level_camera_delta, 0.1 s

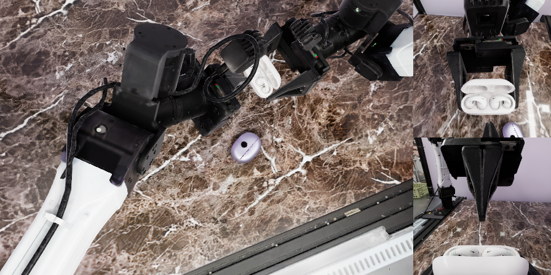R 86 577 210, -85 0 -52, -52 2 85, 68. L 48 539 189, 71 57 41, 52 -2 -86, 0. Camera 757, 0 98 19, 100 0 0

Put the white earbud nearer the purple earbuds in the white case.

R500500500500500500459 L501492499503500498500
